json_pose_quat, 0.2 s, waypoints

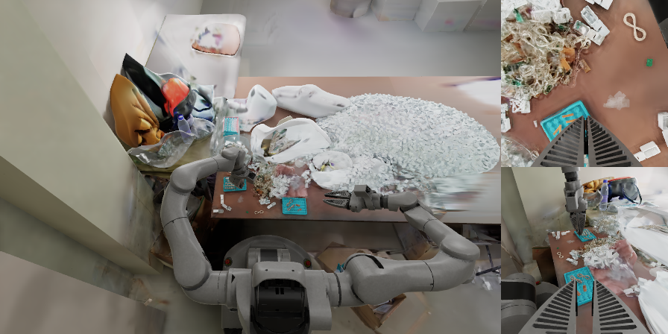R 461 -273 174, 32 81 -49, 93 -37 0, 24. L 598 153 49, 11 -1 -99, -89 44 -10, 2. Camera -131 50 1296, 57 3 -82, 2 -100 -3
{"right": {"position": [0.461, -0.273, 0.174], "rotation": [0.283, -0.715, -0.485, -0.416], "gripper": 0.024}, "left": {"position": [0.598, 0.153, 0.049], "rotation": [0.042, -0.528, 0.848, -0.033], "gripper": 0.002}}

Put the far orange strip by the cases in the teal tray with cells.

{"right": {"position": [0.461, -0.273, 0.173], "rotation": [0.280, -0.715, -0.487, -0.417], "gripper": 0.025}, "left": {"position": [0.615, 0.153, 0.038], "rotation": [0.046, -0.534, 0.843, -0.038], "gripper": 0.000}}
